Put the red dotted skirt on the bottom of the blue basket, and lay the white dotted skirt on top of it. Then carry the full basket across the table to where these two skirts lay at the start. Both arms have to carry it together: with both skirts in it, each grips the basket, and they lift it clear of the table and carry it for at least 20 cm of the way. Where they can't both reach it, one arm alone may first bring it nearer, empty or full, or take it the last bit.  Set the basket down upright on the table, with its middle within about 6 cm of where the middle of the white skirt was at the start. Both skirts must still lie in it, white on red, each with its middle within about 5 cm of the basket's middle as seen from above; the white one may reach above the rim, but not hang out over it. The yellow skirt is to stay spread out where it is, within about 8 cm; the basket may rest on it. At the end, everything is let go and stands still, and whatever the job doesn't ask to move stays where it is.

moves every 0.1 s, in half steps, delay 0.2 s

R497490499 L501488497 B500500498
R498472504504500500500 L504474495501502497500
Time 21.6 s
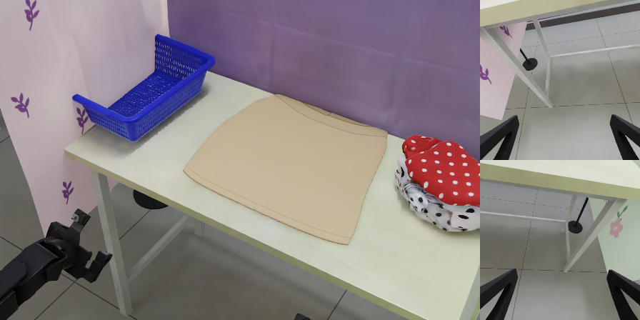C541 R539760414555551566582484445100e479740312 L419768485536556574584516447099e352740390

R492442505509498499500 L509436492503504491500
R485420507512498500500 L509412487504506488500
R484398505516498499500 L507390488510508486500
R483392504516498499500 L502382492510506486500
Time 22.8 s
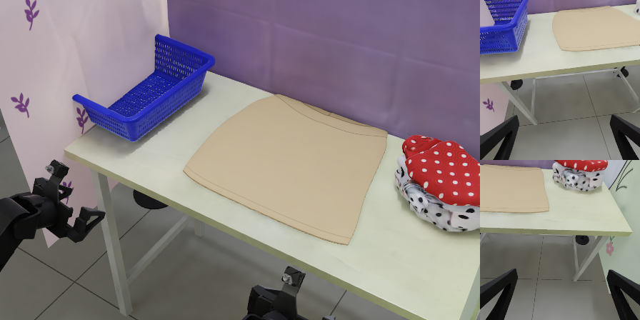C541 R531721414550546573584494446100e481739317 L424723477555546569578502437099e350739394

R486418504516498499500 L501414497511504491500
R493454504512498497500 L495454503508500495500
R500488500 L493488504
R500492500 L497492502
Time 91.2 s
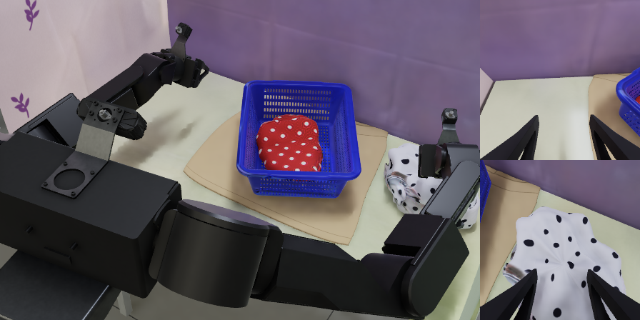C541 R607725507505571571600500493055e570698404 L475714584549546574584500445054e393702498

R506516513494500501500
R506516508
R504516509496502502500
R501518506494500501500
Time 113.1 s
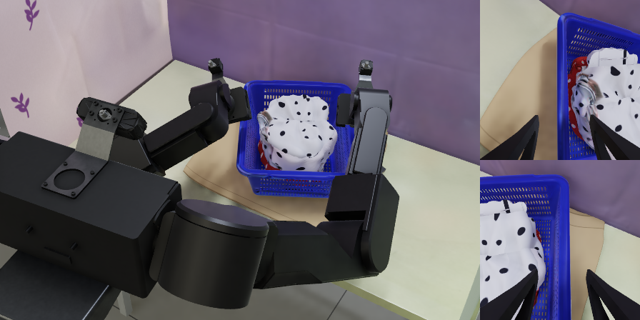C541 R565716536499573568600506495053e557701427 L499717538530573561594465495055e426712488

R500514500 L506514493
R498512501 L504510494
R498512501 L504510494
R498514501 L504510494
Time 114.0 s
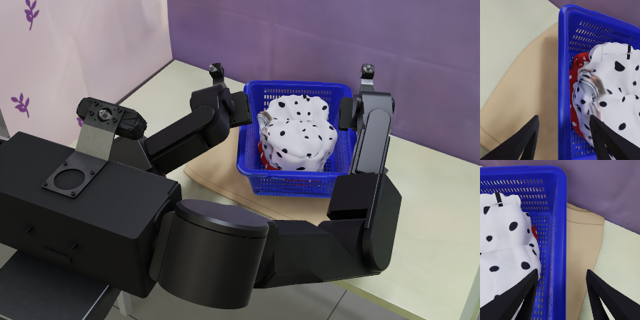C541 R567719535498575566600506496053e557701427 L500719537530574560594465496055e426713486

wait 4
R498508501 L501504502
R499512503500502500500 L503510503
R500526504 L507522506
R498536505 L510530509498502501500
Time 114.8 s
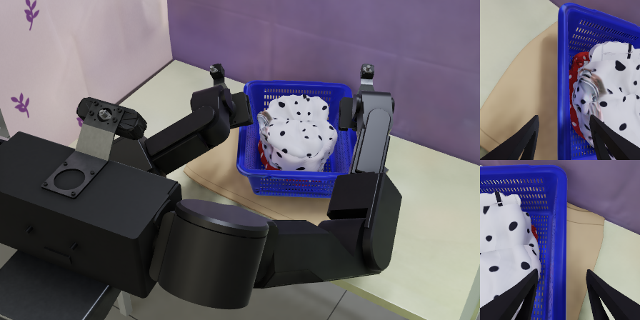C541 R567719535498575566600506496053e557700428 L500720537530574560594465496055e426713486

R497546508 L508536509
R492548512 L507536512
R488550514 L508538509
R481550517 L510538509e505504496
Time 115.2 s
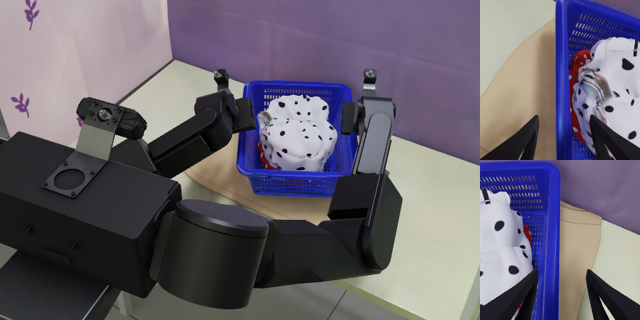C541 R569723536500574567600505495053e557700428 L502725539531574560594465494055e428715483

R481534512499500503460 L505524507498500501460e499498503
R483516507499500503460 L495506509502498504460
R488508503499500503460 L496494506503500501460
R499508498498502501479 L491498508503498501478
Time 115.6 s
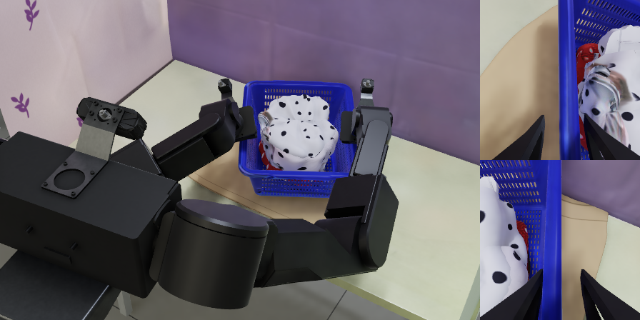C541 R567730539499575566600505495031e556701429 L505731539532575558593464495032e429717481

R503508497500502500480 L492496508503498501483
R503508497500502500480 L493496505503498501483
R504504498 L496496506503500501483
R504496498 L497490503
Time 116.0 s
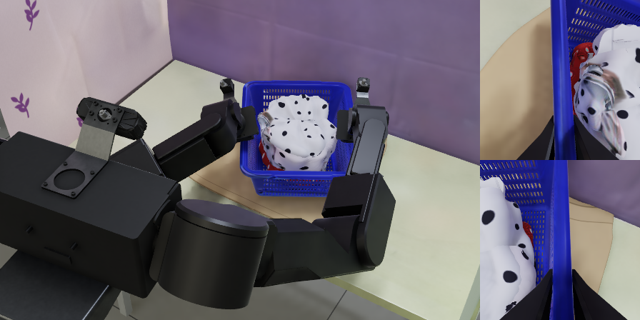C541 R566730539498575566600506496021e555701430 L505731539532575558593464495017e430716481

R504490498 L495484504
R504472498 L495466504
R502458499 L496452506
R505440502 L498432512506500499490
R509424505506500499490 L501416513510500498490e495456544
R509434507508500499490 L503426516513502494490
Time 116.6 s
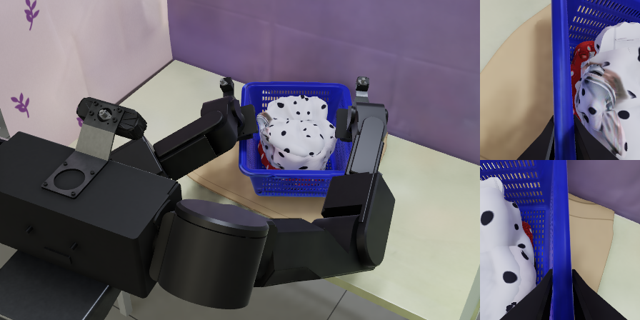C541 R565729538498577564600506495021e555701430 L505730538530578555594466497017e430714484

R511456506508502499490 L503448516513504494490
R510482498 L501472508507502497490
R509488496 L501478506
R509488496 L501476506506500498490
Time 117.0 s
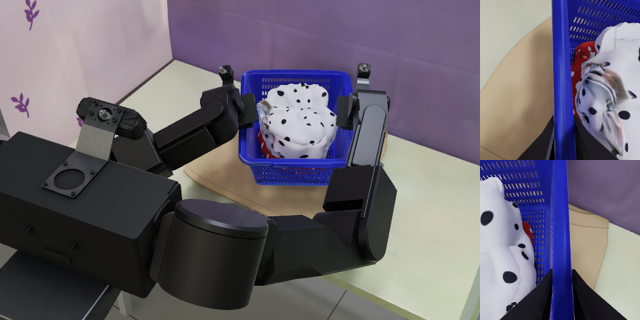C541 R565721539498576565600506495020e556699431 L505723539530576557594466496017e430710488

R510488498 L501476506506500498490
R510490498 L501478506
R509496496 L501482506
R507500497 L500486504
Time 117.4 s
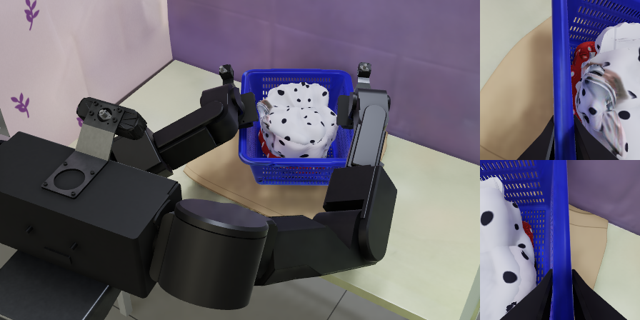C541 R565720539498576565600506495020e556699431 L505722539530576557594466496017e430710488

R507502497 L499490503
R506504498 L499492503
R506504498 L501494502
R506504498 L501496502
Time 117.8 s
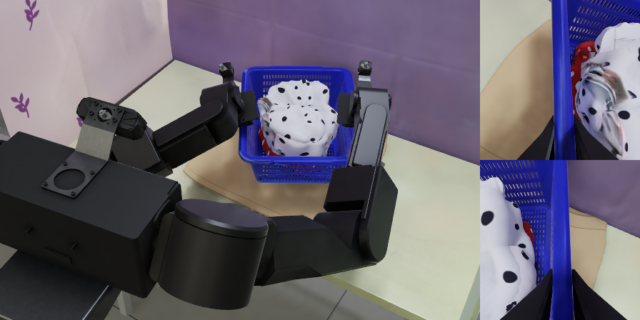C541 R566719539498575566600506495020e556699431 L505721539531575558594466495017e430709488

R506504498 L501496502
R506504498 L501496502
R506504498 L501496502
R506504498
R506506498
R506506498
R506506498
R505506496 B502500495
R505506496 B503500489
R506504498 B505501484
R506504498 B506502482
R505504498 B507503480
R505506498 B507504480
R505504497 B507504480
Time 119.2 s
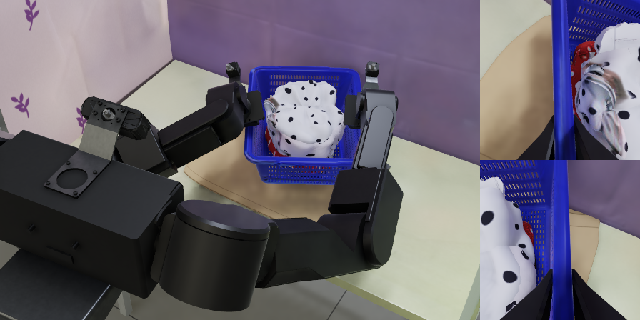C541 R570718537500575567600506493020e558699429 L509720538532575557594466493017e433709489

R505506497 B507504480
R505506497 B507504480
R504506496 B507504481
R504508495 B507504481
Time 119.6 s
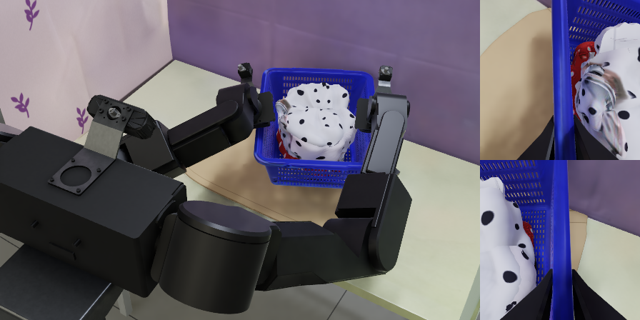C541 R576718534502575567599506490020e559699426 L515720537534575556593465489017e436709491

R505506497 B507505481
R505504497 B507505480
R505504497 B507505480
R505506497 B507504480
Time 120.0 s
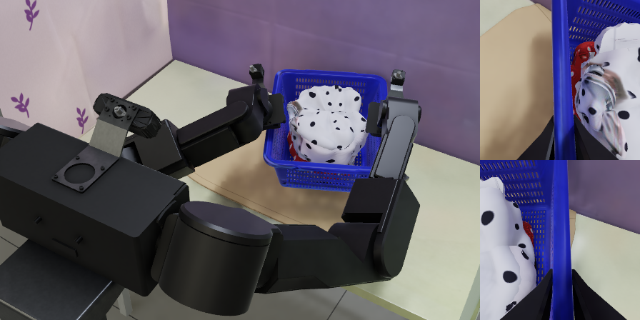C541 R581718530505575566599506486020e561699423 L521720536536575555593465486017e441709493

R505506497 B507504480
R504508495 B507504481
R504508495 B507504480
R505506497 B507505481
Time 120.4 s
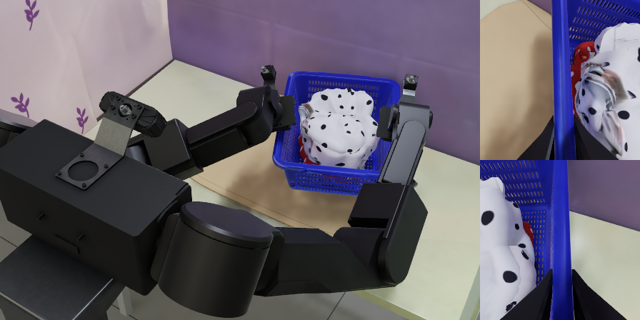C541 R588718525508575566598506481020e563699419 L528720534539575553592465482017e446709494

R505504497 B507505480
R505504497 B507505480
R505506497 B506504480
R505506497 B506504480
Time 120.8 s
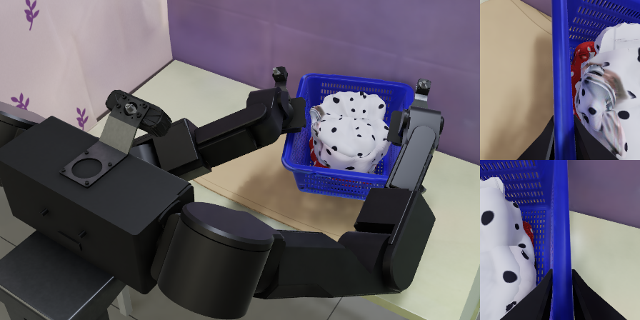C541 R593718522510575566597506478020e564699417 L533720532541575552591465479017e450709496

R505506497 B506504481
R505504497 B507505481
R505504496 B507505481
R505504496 B507505480
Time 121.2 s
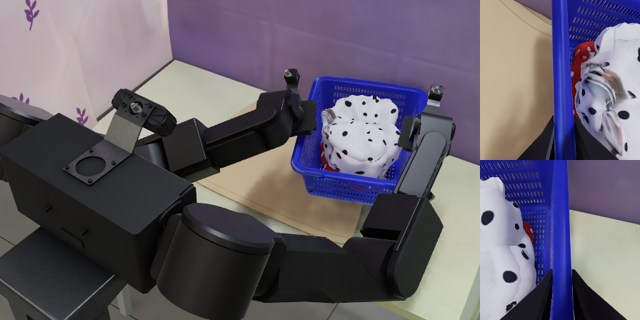C541 R598718517513575565596506474020e566699413 L539720530543575550590465475017e454709497

R505504496 B507505480
R505504496 B507504480
R505504496 B507504480
R505504496 B507504480
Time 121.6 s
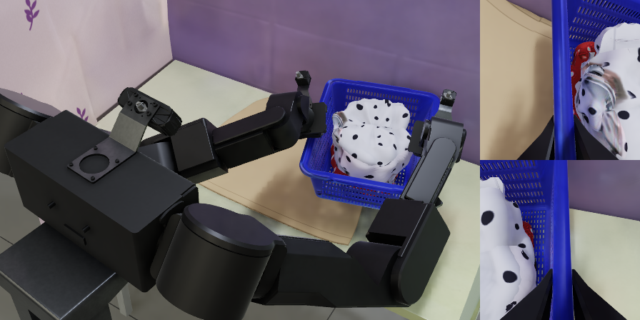C541 R604718512516575565595506470020e567699410 L546720528545575548589465471017e460709498

R505504496 B506505481
R505504496 B506505481
R505504496 B506505481
R505504496 B507504481
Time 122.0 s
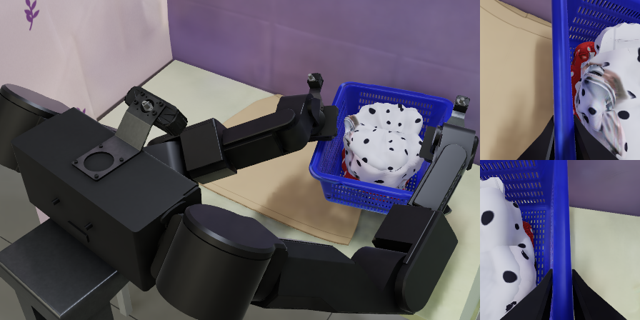C541 R609718507518575564594506466020e568699406 L552720525547575546588465468017e464709499

R505504496 B507504480
R504504496 B507504480
R504504496 B507505480
R504504496 B506505480
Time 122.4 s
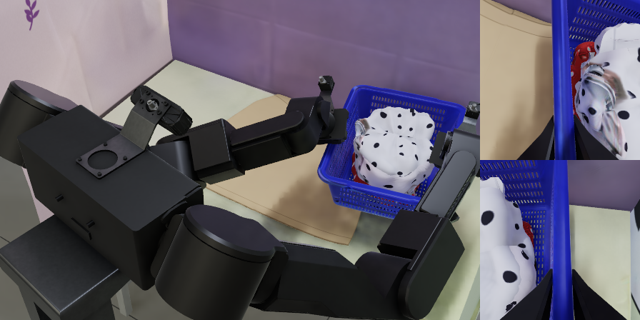C541 R614718502520575563593506463020e569699403 L557720522549575545587465464017e469709499

R504504496 B506505480
R504504496 B505504486
R504504496 B503503492
R504504496
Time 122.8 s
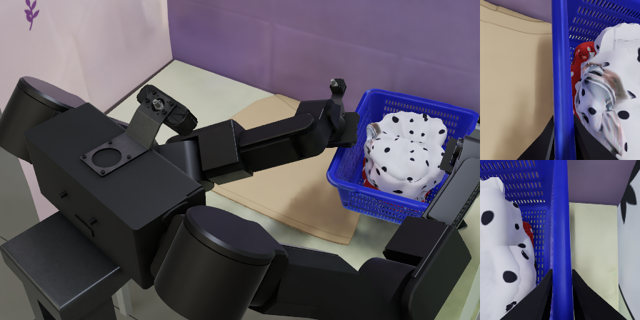C541 R619718497523575563591506459020e570699400 L563720519550575543585465461017e473709500

R504504496
R504504496
R504504496
R504508496 L501506504500502500490
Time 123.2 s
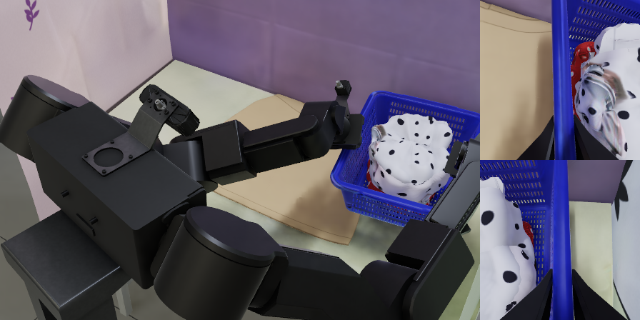C541 R620718495524575562591506458020e570699398 L564720518551575542585465460017e475709500

R506510497499504499490 L503508508500504500490
R504520499497508500490 L506520517499508501490
R503530500497512500490 L509530525499510501490
R499540504497514500490 L506540534499510504490
R493546507497512503490 L502548535497510506490
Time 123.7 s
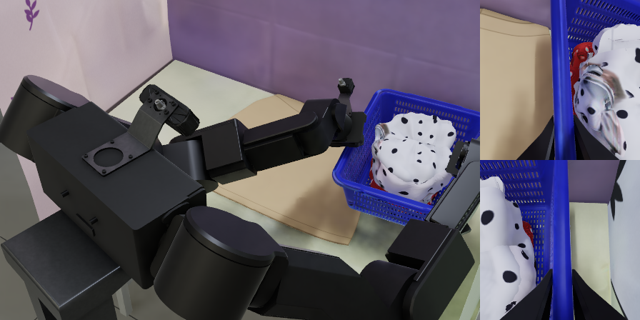C541 R622718494527574562589506455020e570699398 L567720520555574540582464455017e475709500

R490546510497510503490 L496552533497508506490
R490546510497506503490 L493552530497504506490
R489548509 L488556519497502506490
R489552506 L483560512497498509490e483510506
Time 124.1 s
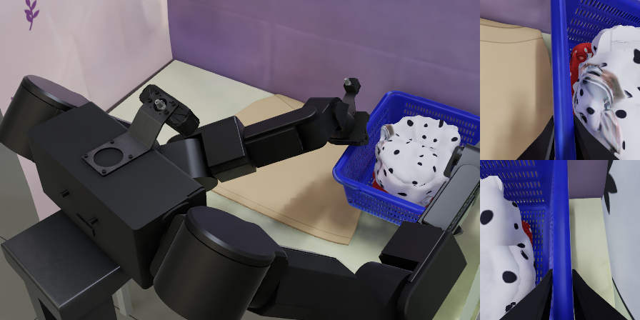C541 R623723495532574559585506447021e568701399 L570724525558573536578463449017e473710500

R487542504496500501534 L482552507497498509490e486506506
R487530504496500501534 L482538510500500508490
R486512511500500503529 L485528510499498507490
R479496521504496501509 L489526503497498506490
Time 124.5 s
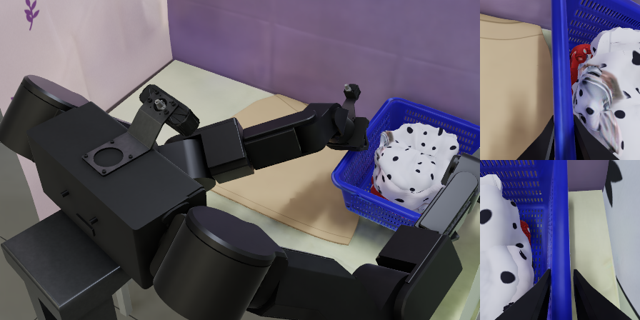C541 R623728494532575558584505446025e567702400 L571728525559573535577463448017e472710501

R478494523504494501500 L491526497
R476494524504494501500 L491526497
R479494521504496501500 L491524497
R478484517 L493524499
R478474512 L493522499
R479448502 L493518499
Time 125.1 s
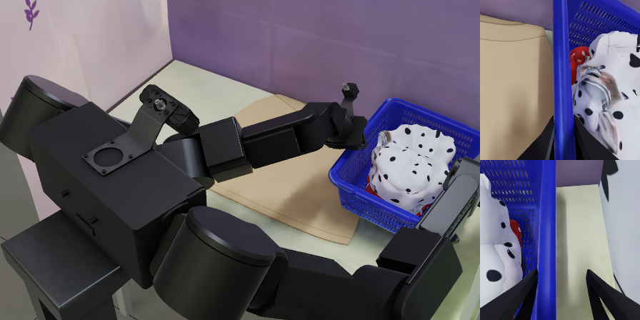C541 R624730493533576556583505444053e567703399 L570728527558573535577463448017e472710501

R481432490 L494516500
R490436490506498497500 L494514500
R488442475508500491500 L499510499
R478448456511502489500 L504506496
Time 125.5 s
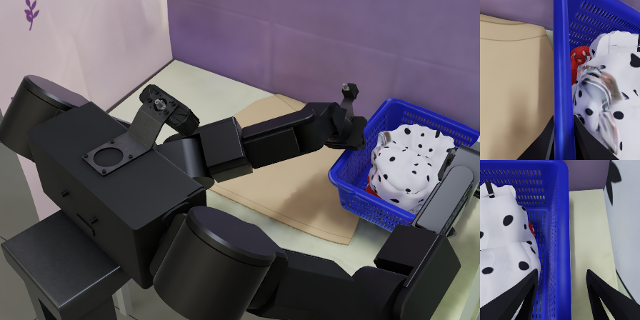C541 R620724493531576557584506446053e567703399 L570729527558573535578464449017e472710501

R471452461513498487500 L508500494
R466456458515498484500 L521496484e518484501
R460454455521500481500 L535490476e528478497
R457462452518500481500 L538488476
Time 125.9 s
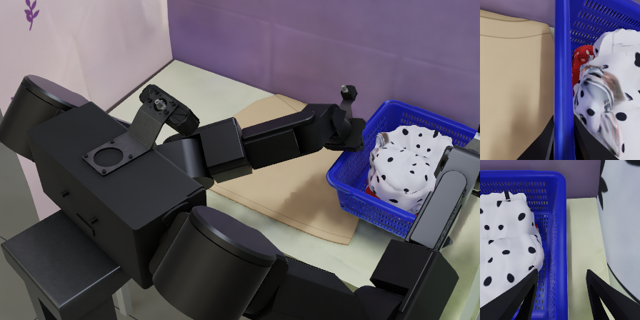C541 R616714487536570562584504446053e565708391 L569731527556575536579464450017e472710501

R458464451518500481500 L544490470
R458454451521500479500 L553492460
R460460452518502481500 L555492456499506499490
R476476471510500490500 L559492451499506499490
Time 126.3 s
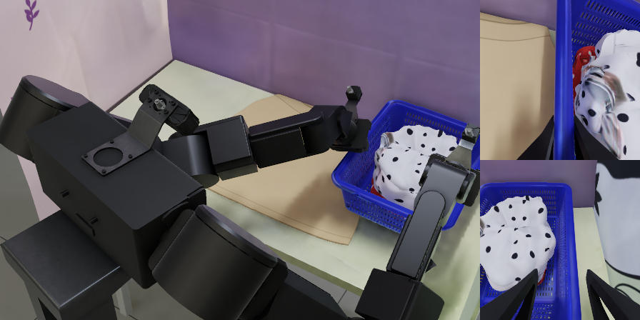C541 R607708479543557570584502446053e560715381 L572731528554575538581466451017e475707501

R491484489504500496500 L565494448
R504488493 L559498449497506497490
R506488494 L549500456497506497490e538472481
R506488494 L531496471497504497537e523478494
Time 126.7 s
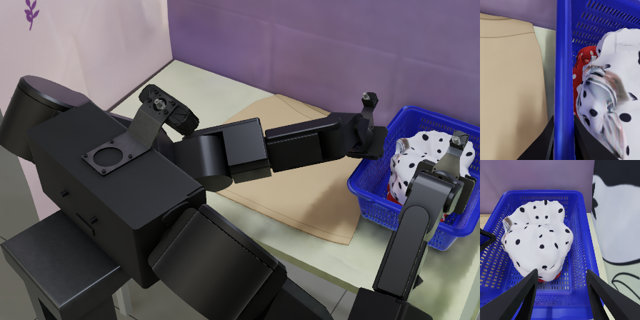C541 R603706475546551573584501446053e557719375 L581732523554575539581467450017e482704497

R506490494 L517494483500504500537
R504492496 L514490480499504499532
R501496499 L514488480500504497511
L514488480
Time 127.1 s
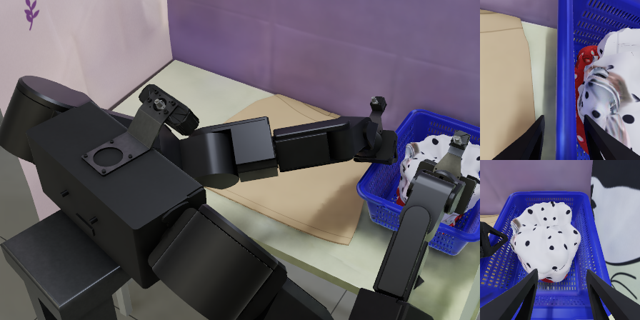C541 R603705474546551573584500446053e557719375 L584733521555575537580466451042e485701496

L514488480
L513488481
L504482487
L494474494
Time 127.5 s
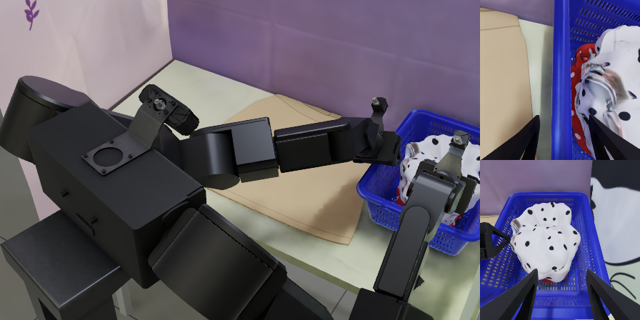C541 R603705474546551573584500446053e557719375 L585733520555575537580466450052e486701495

L482448496
L472428500
L476434510507500496500
L470436513517504497500e476478547
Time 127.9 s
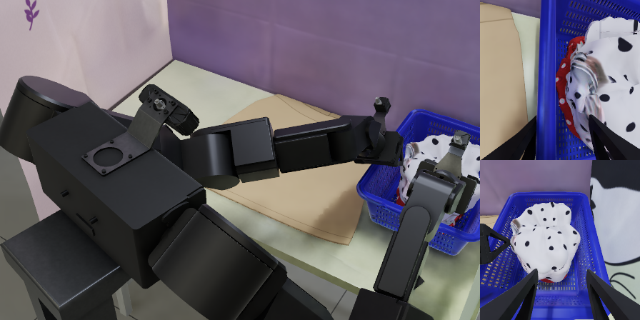C541 R603705474547551573584500446053e557719375 L584728514555576533579465450052e486701496

L465442502523508500500e474476550
L468446505524510498500
L473456502524510498500
L473464499525510500500
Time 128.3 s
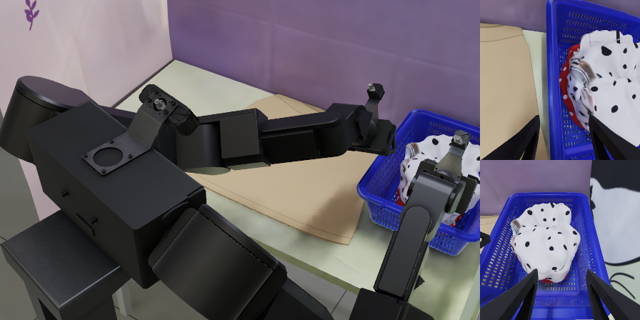C541 R603705474547551573584500446053e557719375 L578718514556573539577470444052e482698503

L475470500523510500500
L483478506514506500500
L486480509511504500500
L486480509513502498500
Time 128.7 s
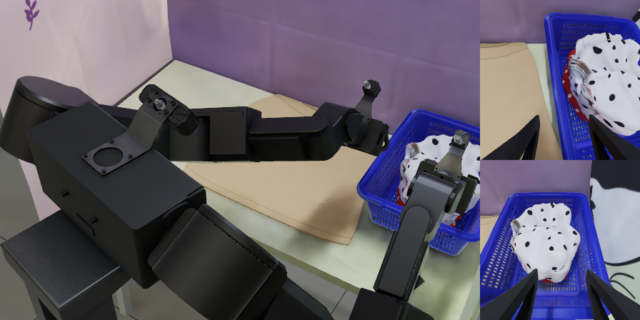C541 R603705474547551573584500446053e557719375 L574714512558568544573479435052e479696507

L483480509514504500500
L482482507513504501500
L483478509513504498500
L485480507513504498500
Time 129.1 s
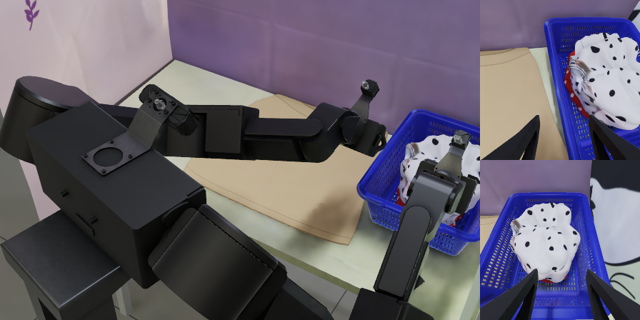C541 R603705474547551573584500446053e557719375 L572712511559566547572485432052e478694509

L487486507510502498500
L493488510
L494490511
L493492513
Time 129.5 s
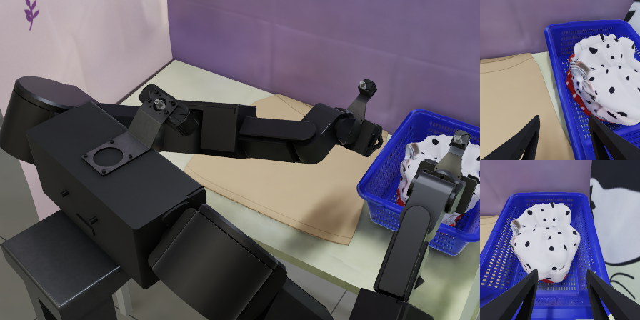C541 R603705474547551573584500446053e557719375 L570710511560563549570489429052e477693511

L494492511
L493492513
L496494510
L497496506
hold
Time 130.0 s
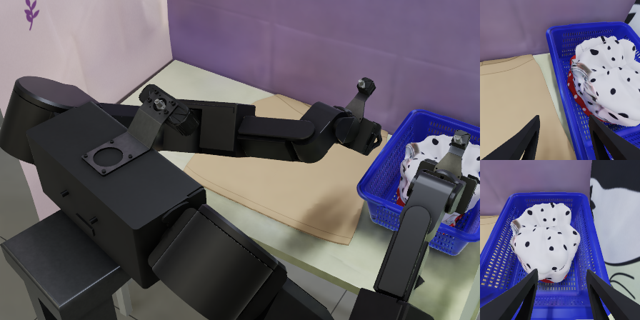C541 R603705474547551573584500446053e557719375 L570709512560563550570489429052e477693512

hold
hold
hold
hold
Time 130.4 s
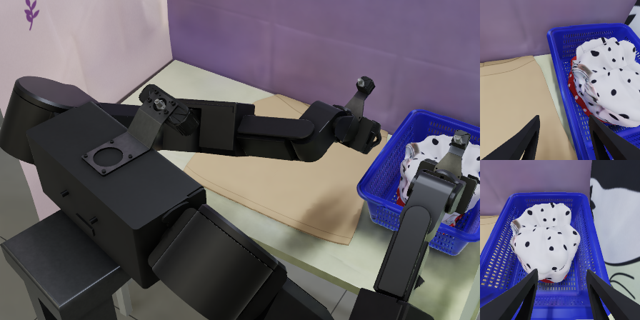C541 R603705474547551573584500446053e557719375 L569709512560562550570489429052e476693512

hold
hold
hold
hold
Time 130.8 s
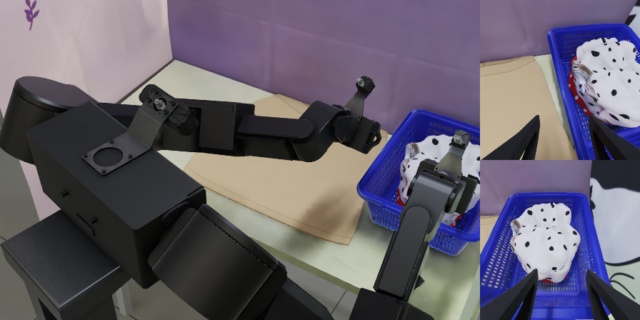C541 R603705474547551573584500446053e557719375 L569709512560562550570489429052e476693512

hold
hold
hold
hold
